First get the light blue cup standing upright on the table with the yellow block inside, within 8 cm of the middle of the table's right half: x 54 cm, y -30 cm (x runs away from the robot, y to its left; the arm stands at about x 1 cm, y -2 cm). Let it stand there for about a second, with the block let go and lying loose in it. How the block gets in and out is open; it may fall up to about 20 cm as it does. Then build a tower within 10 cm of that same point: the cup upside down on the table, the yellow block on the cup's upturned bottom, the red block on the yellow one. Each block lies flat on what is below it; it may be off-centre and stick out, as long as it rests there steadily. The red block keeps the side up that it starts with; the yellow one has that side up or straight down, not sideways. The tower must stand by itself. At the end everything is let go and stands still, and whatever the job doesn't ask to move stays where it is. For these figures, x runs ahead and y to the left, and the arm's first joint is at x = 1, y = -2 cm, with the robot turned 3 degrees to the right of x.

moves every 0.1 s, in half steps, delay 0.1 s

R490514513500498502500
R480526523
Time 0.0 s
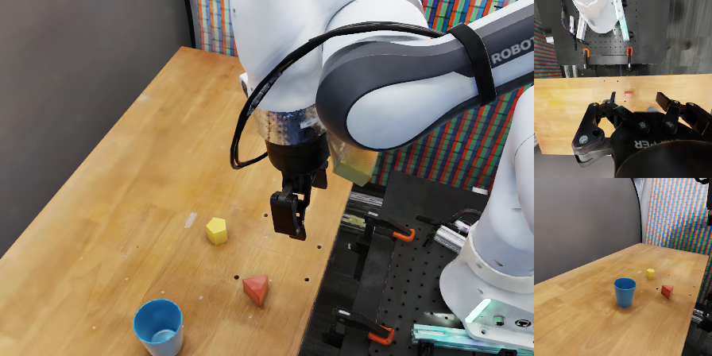C547 R513634360517599502462508408084e616533350

R456558554499492506500
R435586583499488508500
R420608605497486510494
R414620615497484508494
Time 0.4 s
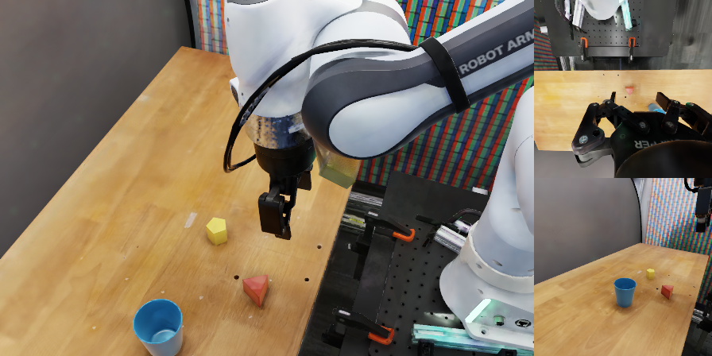C547 R505643368511599502465506406082e608531353

R410624616495484507493
R408626614497484508500
R405622611497482508495
R401620613497482508500
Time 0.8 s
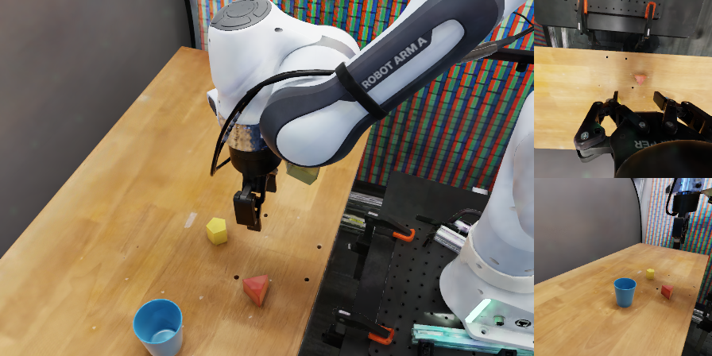C547 R494661384505600502472503404074e587529361

R406610603497484508500
R411602596497484508500
R430580575497488506500
R447558557499490504500
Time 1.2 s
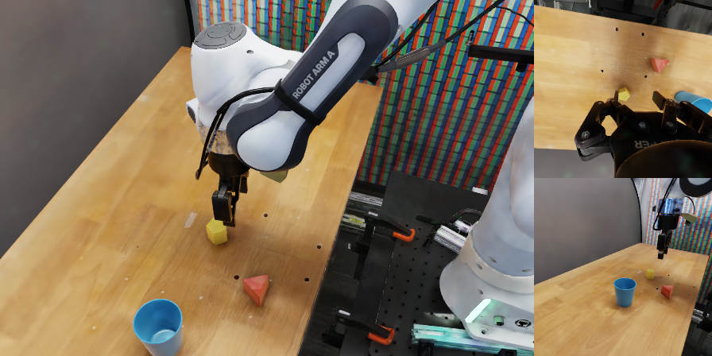C547 R482676397501600500478500403072e568532371

R464532537500492502500
R478512523502494502500
R487500516
R492496515
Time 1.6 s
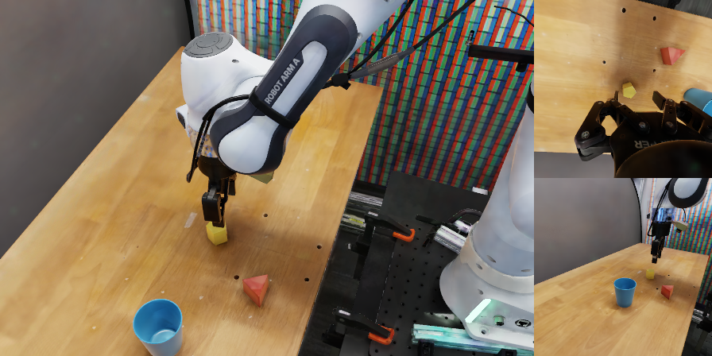C547 R478680400501600499479499402072e561535375

R496498514
R498498512
R498500512
R501500510
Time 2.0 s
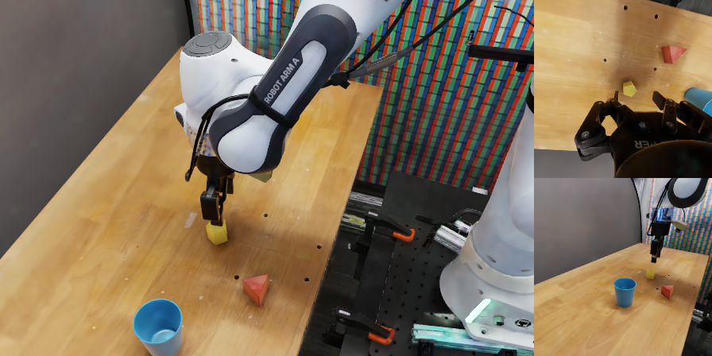C547 R478680401500600500481500402072e561536375

R499500506
hold
hold
hold
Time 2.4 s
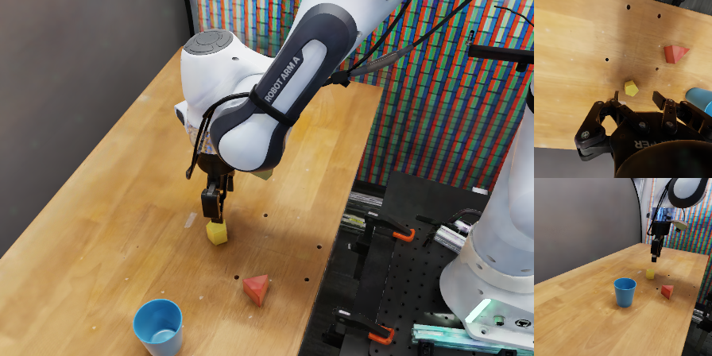C547 R478680402500600500481500402072e560536376

hold
R494516499
R486530500500502500500
R476560500500504500500
R467584501500508498500
R472596500500508498500
R480598497500508498500
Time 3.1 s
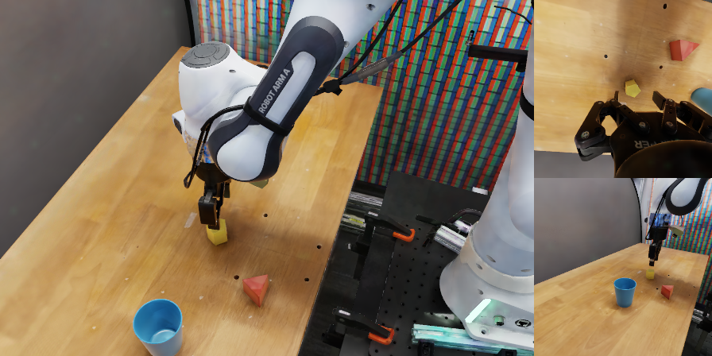C547 R475688402500600500481500402072e554540379

R487580494500506498500
R493560495500506498500
R493532495
R493514495
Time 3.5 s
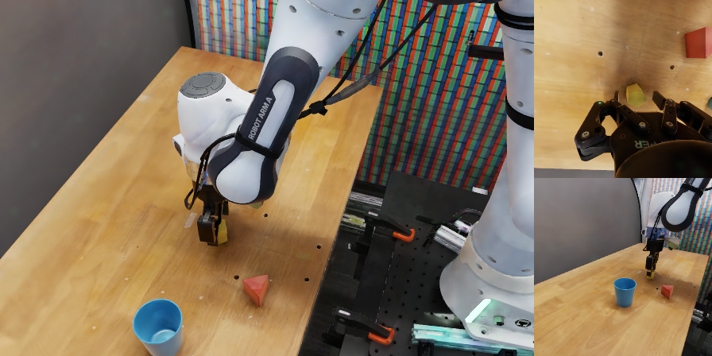C547 R474700402500600499480499402072e546545382

R495502495
R497498495
R499498496502506500460
R499498496502506500460
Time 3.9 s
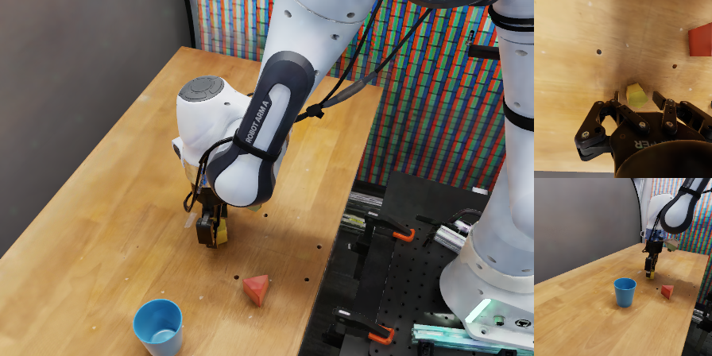C547 R474700402500600499480500402069e545546383

R499498494502504500460
R501498496500502500460
R502498498500502500460
R502498500500500500460
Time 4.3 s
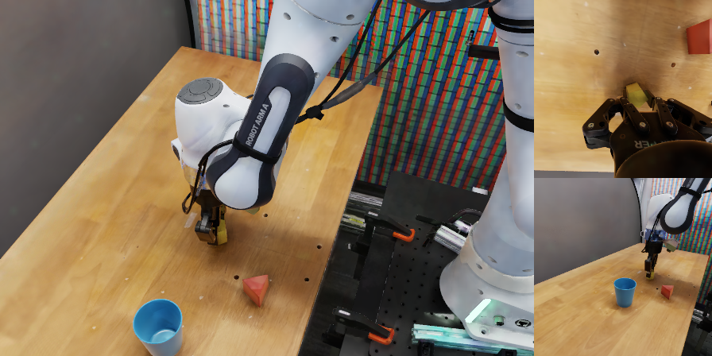C547 R473700402500600500478500402039e544546382

R504498501500500500461
R504498501500500500461
R504498501500500500461
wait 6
R502478498
R500456498
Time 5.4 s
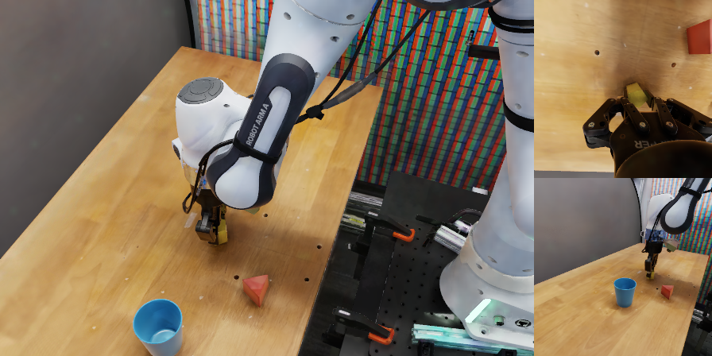C547 R474700402500600500478500403039e546545382

R499408496500480500490
R501368490498460498490
R497362467498438498490
R496372447498424498490
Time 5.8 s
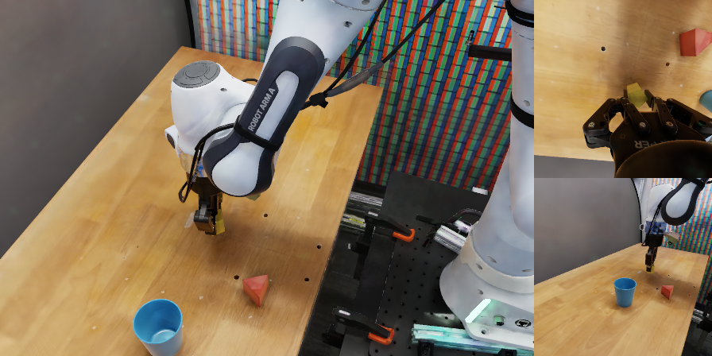C547 R472687402500600501492501400039e552541378

R488406403496420497490
R479438368496418497490
R469468340494418497490
R461486326496418497490
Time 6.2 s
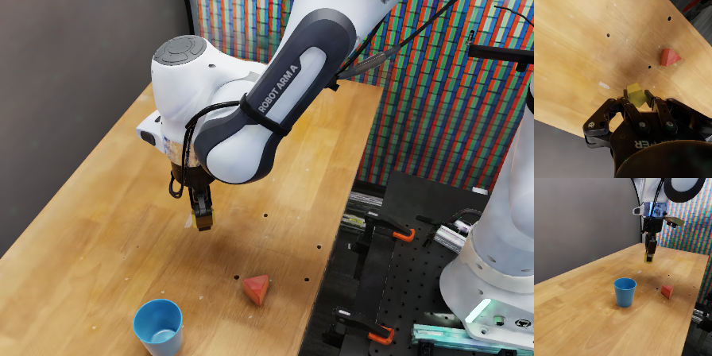C547 R468674386499600502532502405039e560536372

R455494322497416495490
R449496325499414496490
R446504343499420496490
R444514356497426495490
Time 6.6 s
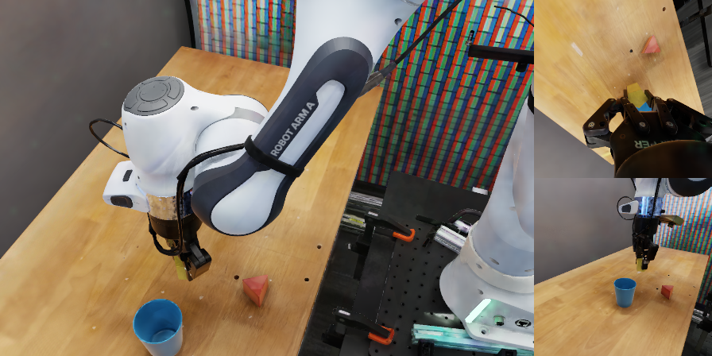C547 R464673359498600502567503426039e558536367

R453522396497442495490
R458526427497456495490
R467520461497472495490
R475514480497484495490
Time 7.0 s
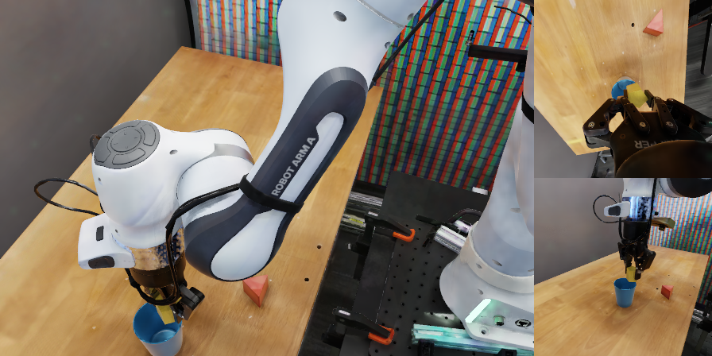C547 R460675346498600502583502444039e553538366

R479506489497490495490
R481502491497494495490
R483500491497494495490
R485500492498494498490
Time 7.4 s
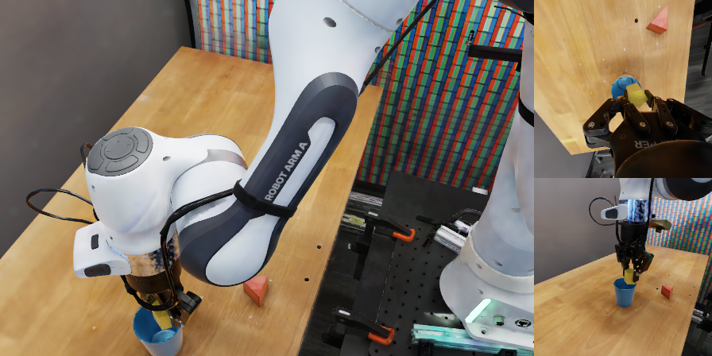C547 R459676345499600501584501446039e551539366

R487502492
R493504493
R496504497
hold
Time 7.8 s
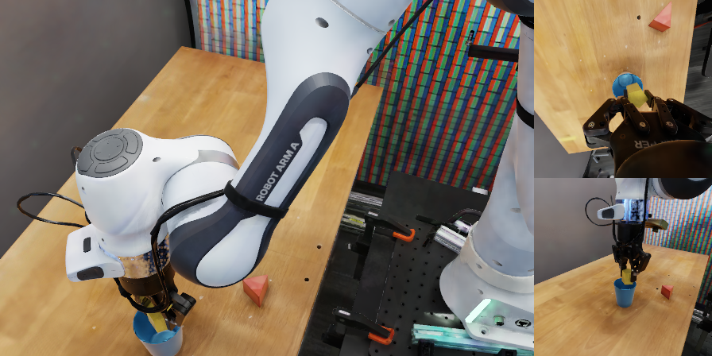C547 R457676344500600500585500448039e550540367

hold
R501498504
hold
hold
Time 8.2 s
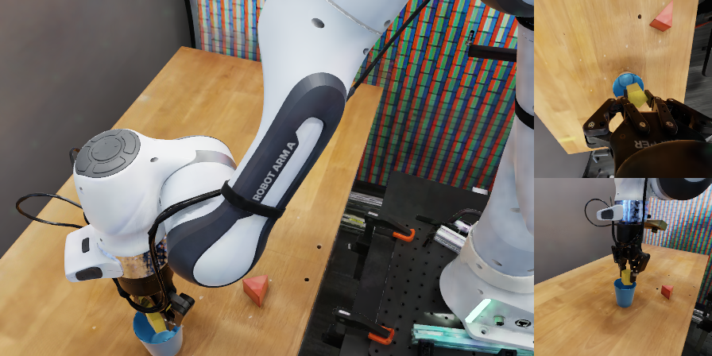C547 R457677344500600500585500448039e549541367

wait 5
R493504507
R484512516
R484524516
R484538512
R487536506498502500515
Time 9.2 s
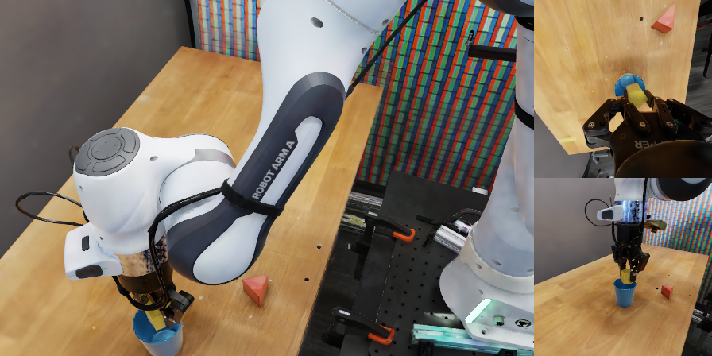C547 R457678346500600501586500448039e548541368

R486530500498502500515
R484520498498502502515
R482512497497502504509
R484510500
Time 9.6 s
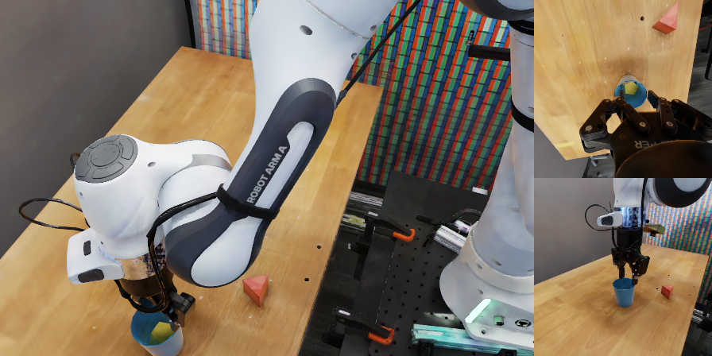C547 R457680346501600501586499448054e546542368

R486510500
R488510500
R492508499
R494504497
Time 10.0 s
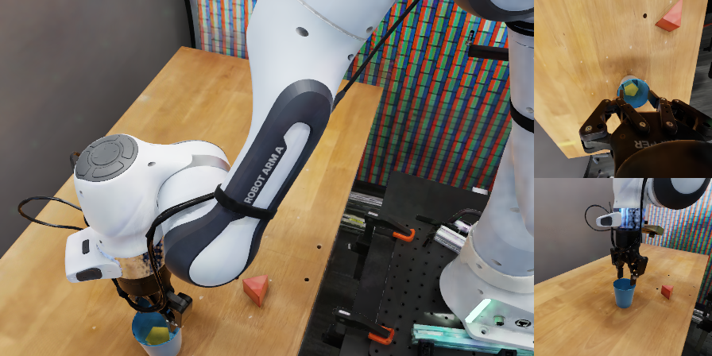C547 R455681347500600500585500448054e546543369

R499502496
hold
hold
hold
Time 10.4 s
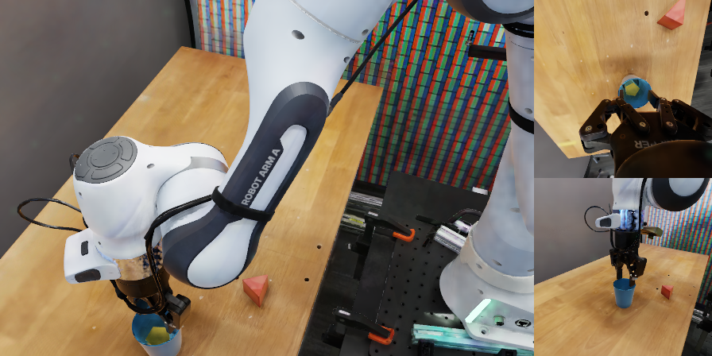C547 R455682346500600499585500448054e545543369

hold
hold
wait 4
R500494498509500493506
R497492493518500488506
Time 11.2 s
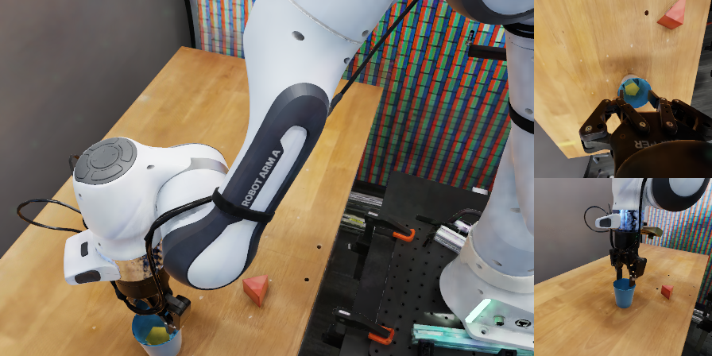C547 R455682346500600500585500448056e544544368

R494488487536500477519
R487488478551500469514
R480492473560502462521
R472502470563502459512
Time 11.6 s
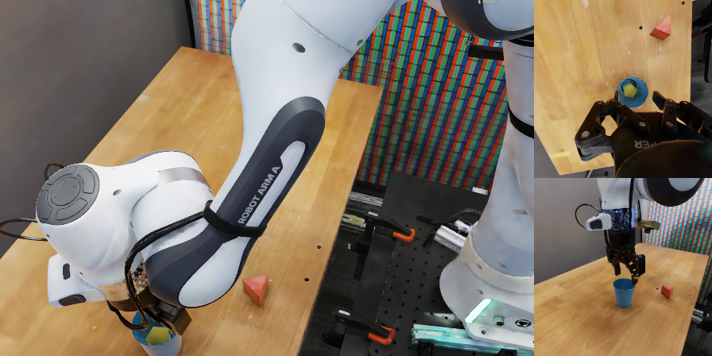C547 R456678344512597522586501449074e540548361

R466514473565502459510
R463524476565504457500
R462534480563504459500
R462538480558506462500
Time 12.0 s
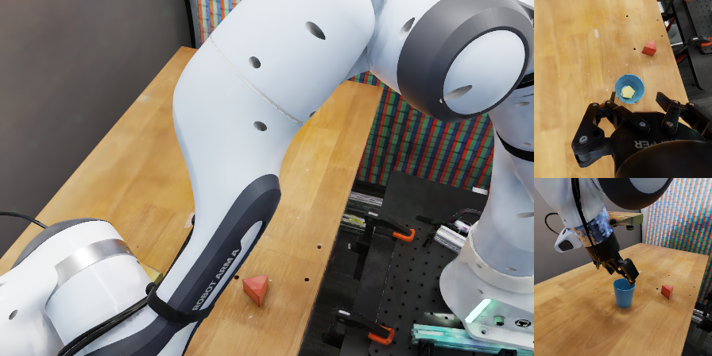C547 R454676340529580552586501449084e529562349

R466536483545506470500
R471532488532506476500
R481524495518506485500
R486514502508504489500
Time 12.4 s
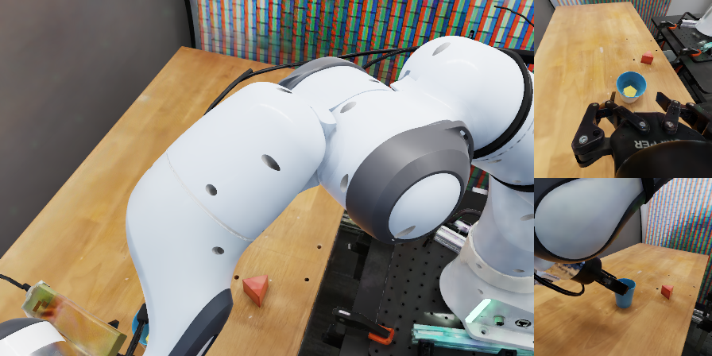C547 R450680337538563567586503449084e520581338

R491506507501502490500
R495500507499502492500
R499500506497500492500
R503504505497500490500
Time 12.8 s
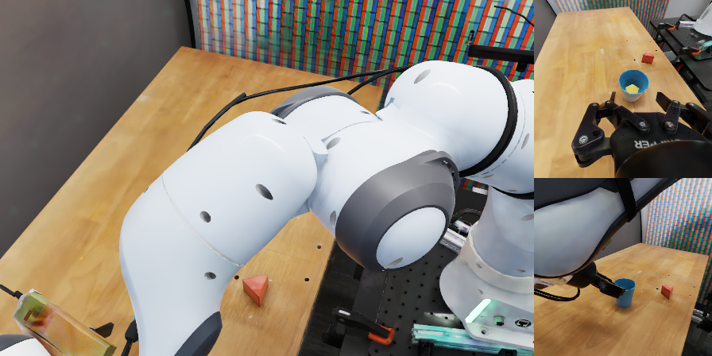C547 R449680337539562568585504448084e519587336

R505508505497500492500
R504510503499500494500
R504508503
hold
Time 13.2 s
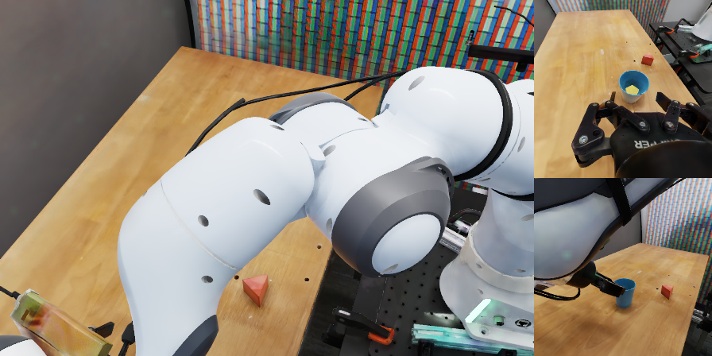C547 R449681338541561568585500448084e518589336

hold
R500496500
R500496498
hold
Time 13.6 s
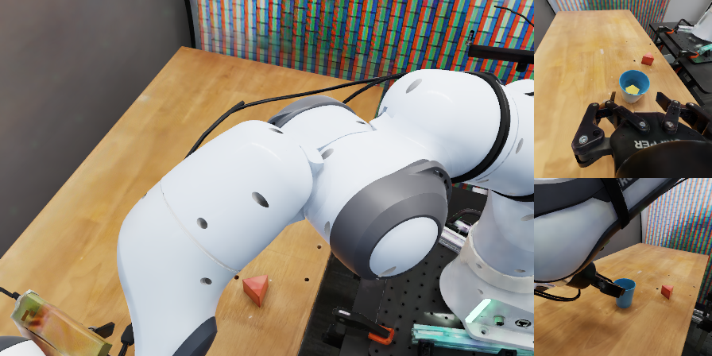C547 R449681338541561568585500448084e518589336

hold
R504498499
R504498499
R504498499
R504498499
R511510508
R517520519
R524532532
R528540543
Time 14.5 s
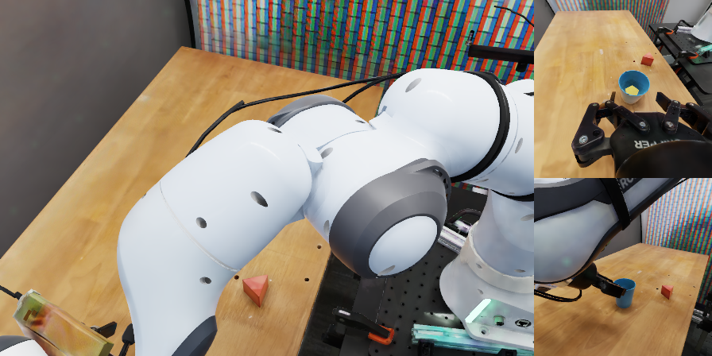C547 R450683339542560568585499448084e518589337

R530542547
R533540549
R528532541499500506500
R523524534501500506500
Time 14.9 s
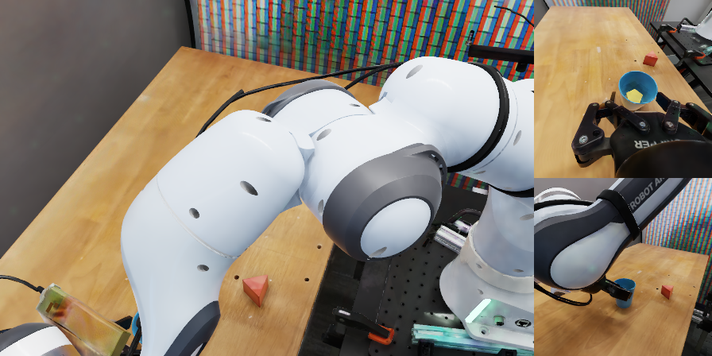C547 R454690346544560567585497447084e517587340

R515512520501500508500
R508504511501498508500
R503498507501498508500
R501496504503498508500
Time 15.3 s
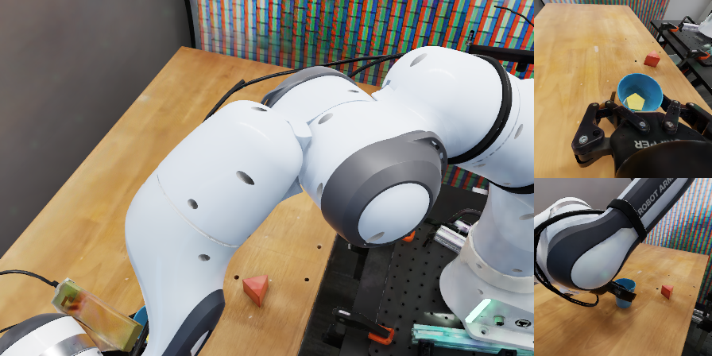C547 R456692348544561566585497447084e517584342

R499498504503498508460
R497500504503498508460
R497500506501498506460
R499500504501500504460
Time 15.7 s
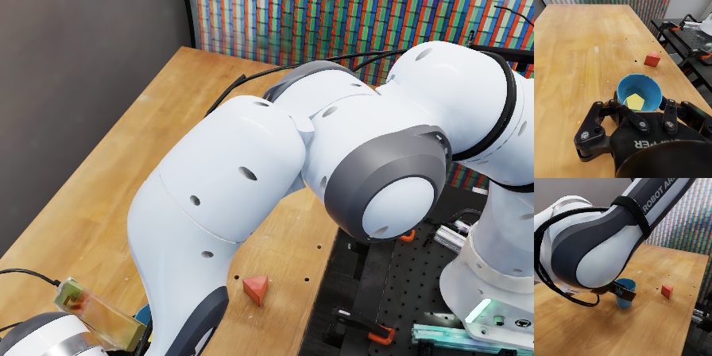C547 R456691348542561567585499448074e518583342

R499502504502500502460
R497502504500500500460
R497502504
hold
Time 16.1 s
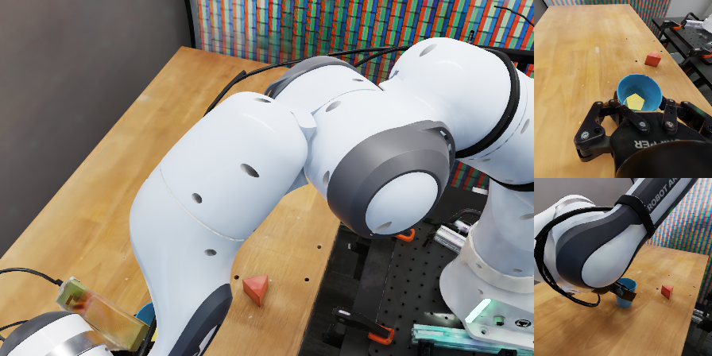C547 R457691349541561567585500448074e518582342

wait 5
R498480500500502500490
R500460502
R509422532500508500490
R523386562500514498490
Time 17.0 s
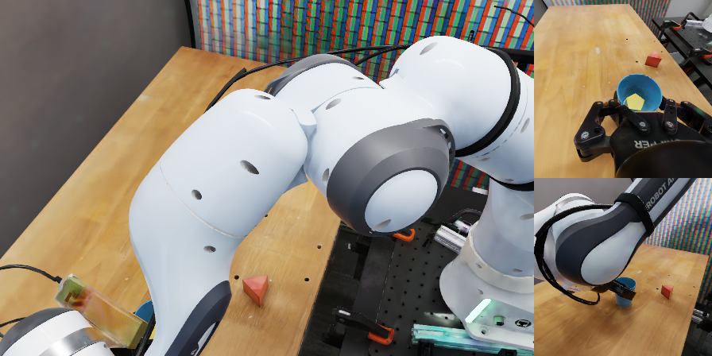C547 R456689349541562567585501447074e519579344

R545394608501518496490
R564418643499518496490
R579452663497518495490
R584478668497516495490
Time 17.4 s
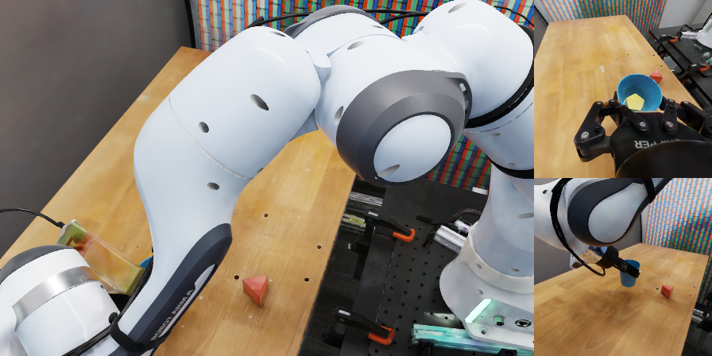C547 R459676368546561564580502440074e523569352

R585490666496516497490
R581490662496514497490
R576488659498512498490
R572484658498510500490
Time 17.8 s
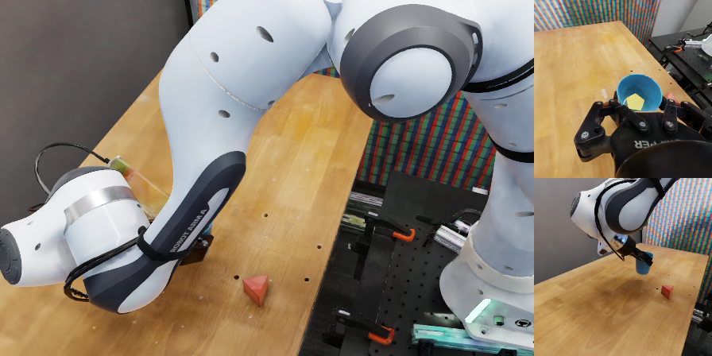C547 R470677395553561559574500433074e527561363

R568484658498510500490
R566484657498510500490
R564484659498510500490
R560486658500510500490
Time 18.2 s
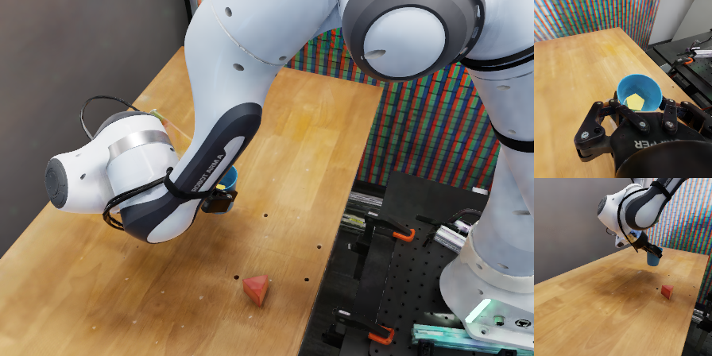C547 R480676420557561555569500428074e531557372

R558486658500510502490
R556488658500510502490
R553488659498510500490
R553488661498510500490
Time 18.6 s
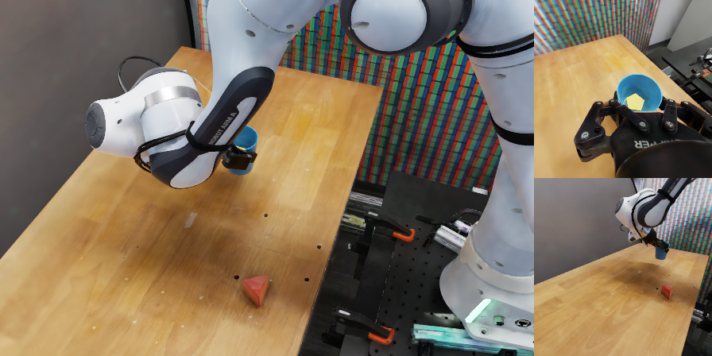C547 R490676446561561551564500423074e534555381

R549492659498512500490
R543498660500512500490
R528516638500510500490
R517536618500508498490
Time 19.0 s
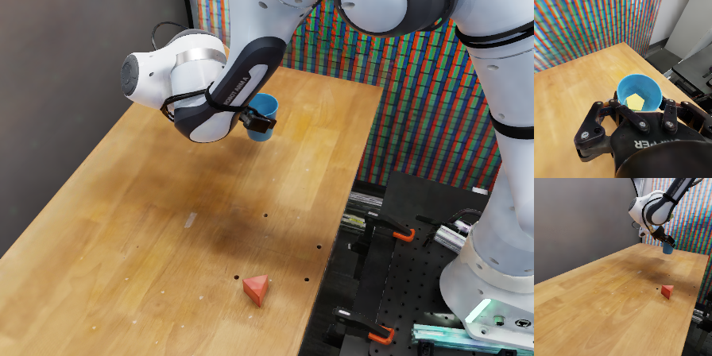C547 R500675469564563545558500419074e536557390

R504554583
R493566560
R484568538
R482566528
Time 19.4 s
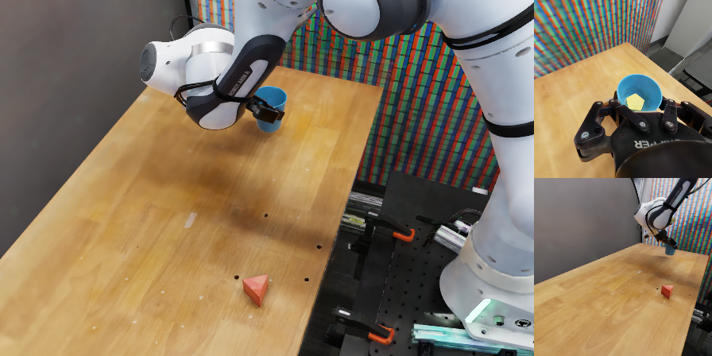C547 R503684479565563543556499417074e534563396

R481550521
R483536520
R483518518
R485506518506500501490
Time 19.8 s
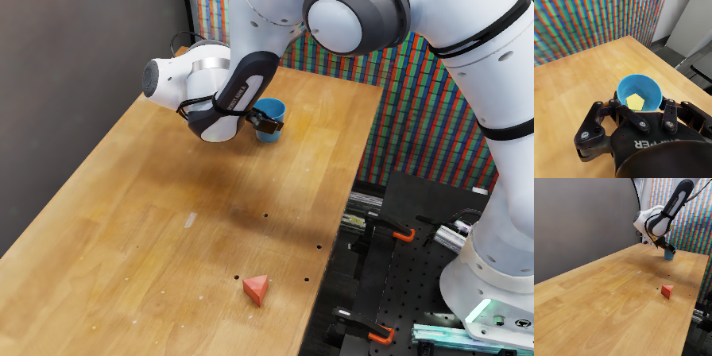C547 R503691479565562543557497418074e531568397

R486500516506502501514
R488498514506502501510
R488498514506502501510
R490500513506502501505
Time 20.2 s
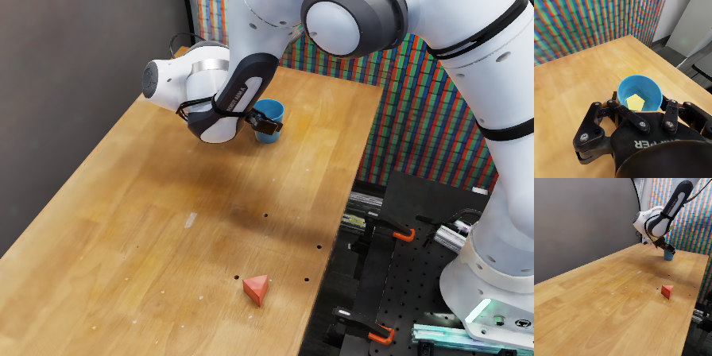C547 R502691480565562544557498418084e530569398

R490500511
R495502507
R497502504
hold
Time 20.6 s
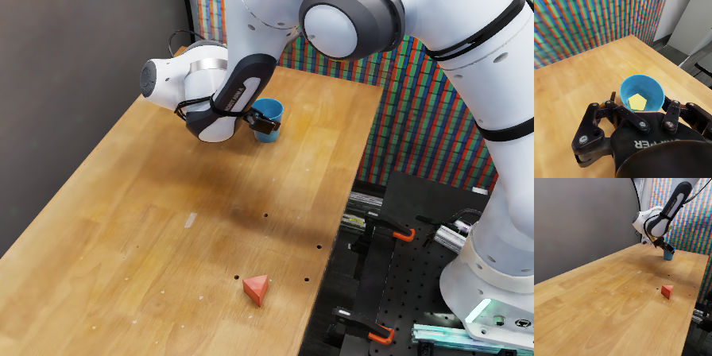C547 R501691481564562544557500418084e530570398

hold
R503494496
R503494496
R501494496
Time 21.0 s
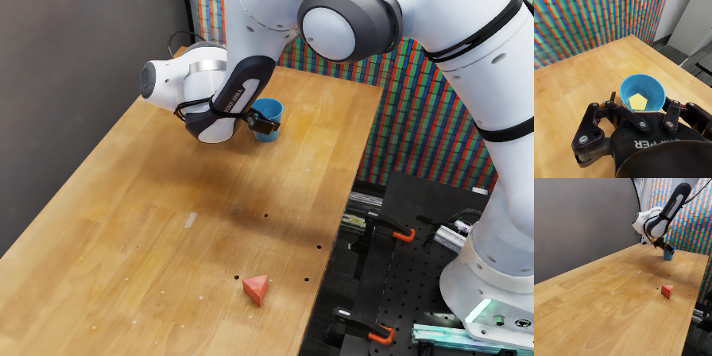C547 R501691482565562545556500417084e529570398

R501496496
R501496496
R501498496
R500498498
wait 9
R500498498500500500460
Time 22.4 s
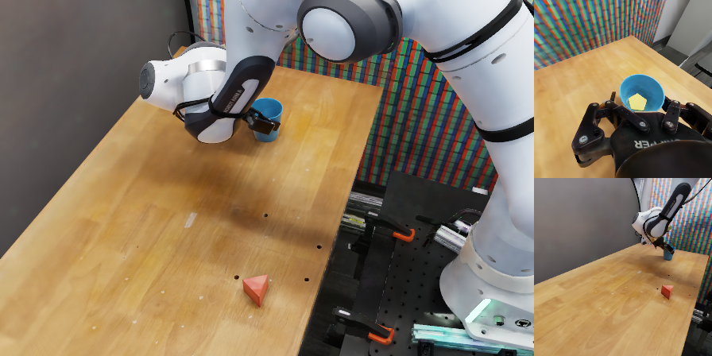C547 R501691481565561545556500417084e529570398

R500498498500500500460
R500498498500500500460
R500500498498500500460
R502490498492500511460
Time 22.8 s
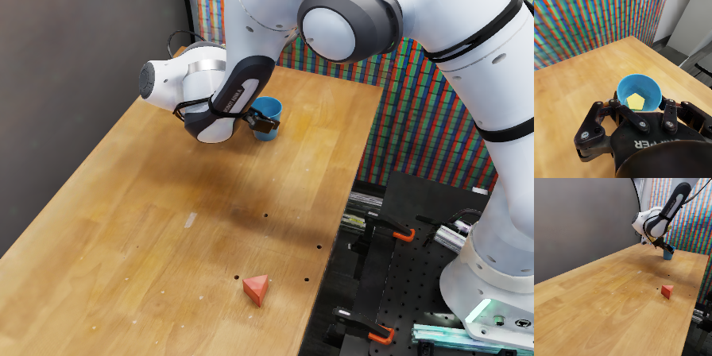C547 R501691481565561545556500417074e530569398

R504480499485500522460
R506478501469500544490
R510476499455500560490
R512482498447500573490
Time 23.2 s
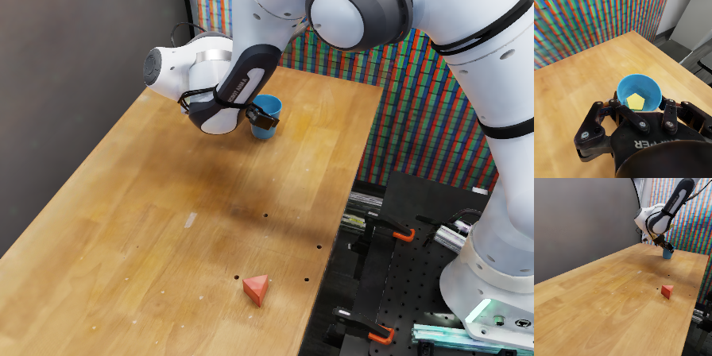C547 R500689482556573539557501418074e536563400

R513484496444500579490
R509492491444498579490
R504500488446498579490
R498508488448498579490
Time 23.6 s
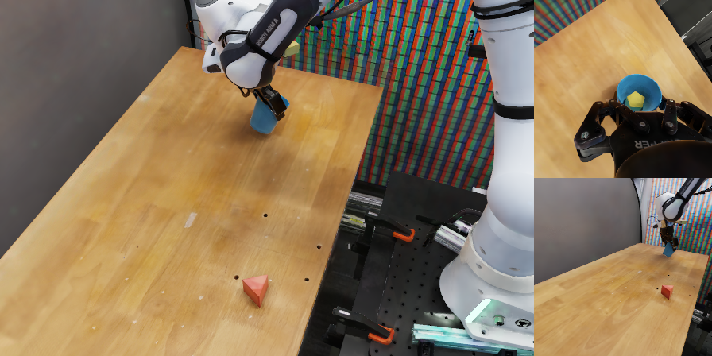C547 R503688483523596513555498417074e553553407

R493512491452498580490
R490516497454498580490
R488518502454498580490
R483524508459500573490
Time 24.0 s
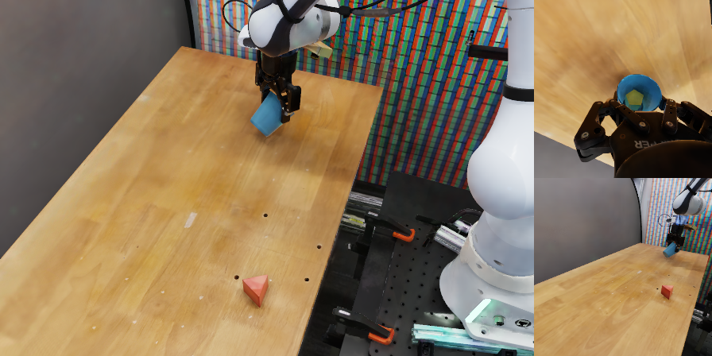C547 R504690480486598486556496417074e569553416

R480530513464500567490
R474530514475500549490
R467524517485500534490
R465518519493500523490
